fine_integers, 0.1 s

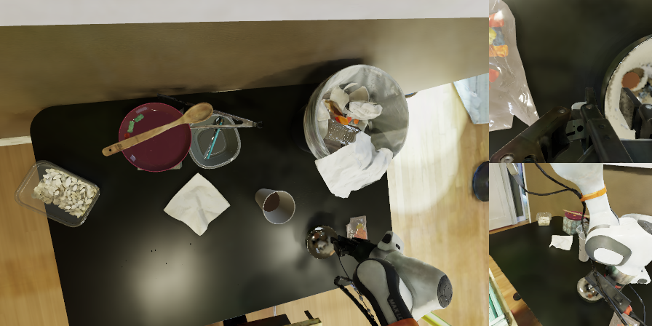R 409 -377 61, 0 15 -99, 0 99 15, 28. Camera 761 100 821, -6 -20 -98, -7 -98 21
40851,-37720,6132,-16,-31327,-2333,2814

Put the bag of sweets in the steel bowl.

40518,-38808,9217,90,-31340,-2152,6769
